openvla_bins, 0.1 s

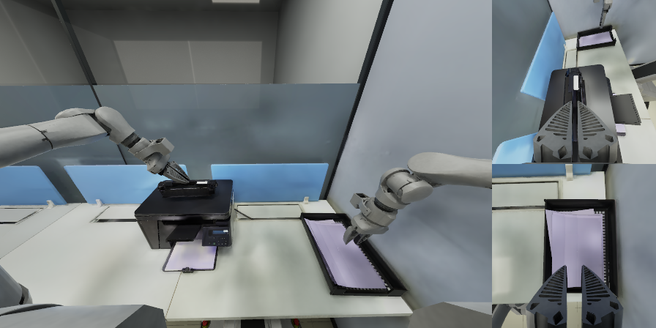R 451 329 589, 0 81 58, 100 0 -1, 35. L -279 73 639, 52 63 58, 5 65 -76, 9. Base. Camera 714, 0 -89 -46

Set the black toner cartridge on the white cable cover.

128 128 128 128 128 128 77 130 127 129 129 127 128 0 128 128 128
